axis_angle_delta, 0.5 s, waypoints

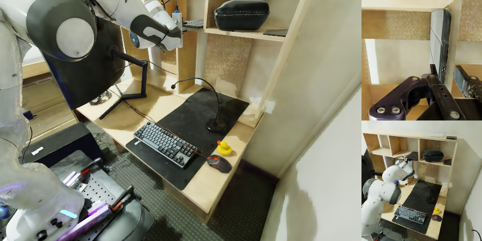R 866 51 496, 100 -4 1, 1 2 -100, 31. Camera 91 -482 625, 61 46 -64, 58 -81 -2

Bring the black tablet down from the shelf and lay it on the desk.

position: 4.7 0.1 -0.3; rotation: -0.77 0.57 -0.30 1.3; gripper: 3.2
